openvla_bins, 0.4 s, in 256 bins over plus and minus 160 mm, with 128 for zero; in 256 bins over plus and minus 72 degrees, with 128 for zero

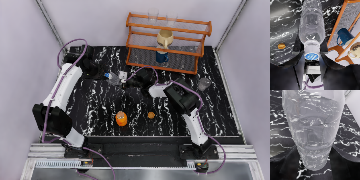R -115 -57 1023, -96 -14 23, 17 -98 11, 54. L -153 -78 893, 20 14 97, 11 -99 12, 29. Camera 967, -2 -50 -86

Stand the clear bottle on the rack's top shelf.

129 128 130 128 128 128 83 129 126 128 137 135 175 60
